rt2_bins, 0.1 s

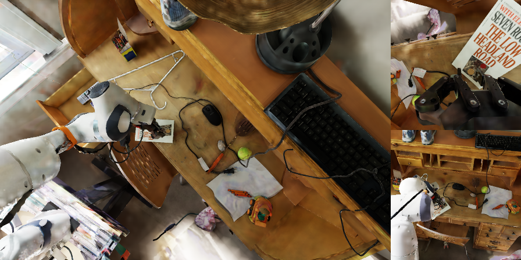R 591 -127 235, -3 -48 -87, 40 79 -46, 32. Camera 627 -287 1091, 7 5 -100, 58 -81 0

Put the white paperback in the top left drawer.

0 124 135 128 123 132 147 103
